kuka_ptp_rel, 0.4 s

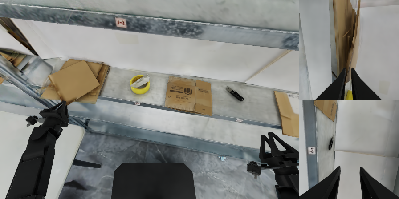R joints 41 52 21 -94 61 -50 25, 329 -374 110, 100 7 -2, 2 4 100, 33. L joints -13 -19 15 82 108 -2 -16, 493 412 39, 97 1 -22, 22 0 97, 10. Torso joints 0. Base. Camera 217 23 565, 49 1 -87, 0 -100 0

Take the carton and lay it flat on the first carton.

R: PTP_REL {A1 -3.53, A2 -1.99, A3 3.10, A4 -4.85, A5 5.01, A6 6.59, A7 -0.54}
R: GRIP(34.2)
L: PTP_REL {A1 0.27, A2 0.51, A3 0.29, A4 -0.68, A5 0.36, A6 -3.29, A7 -0.39}
L: GRIP(0.0)
